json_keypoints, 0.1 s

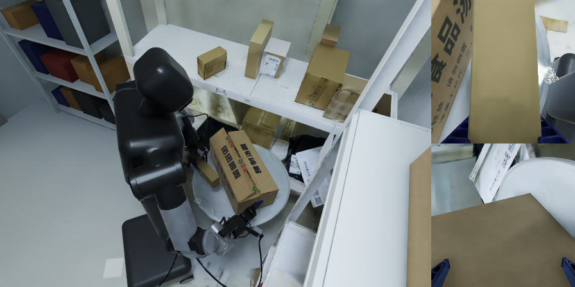R 403 -197 98, 89 32 -34, -36 1 -93, 103. L 200 89 176, 19 -58 -80, -95 -32 1, 49. Camera 17 -617 1228, 22 61 -76, 94 -34 0
{"right": {"points": [296.9, -234.9, 138.2, 425.3, -197.4, 155.2, 381.1, -196.6, 40.0]}, "left": {"points": [178.1, 158.2, 271.1, 167.8, 78.1, 175.9, 233.0, 99.9, 175.3]}}

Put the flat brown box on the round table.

{"right": {"points": [296.9, -235.0, 138.1, 425.3, -197.4, 155.2, 381.1, -196.5, 40.0]}, "left": {"points": [185.2, 152.0, 210.2, 197.7, 81.9, 112.7, 221.9, 91.3, 112.5]}}
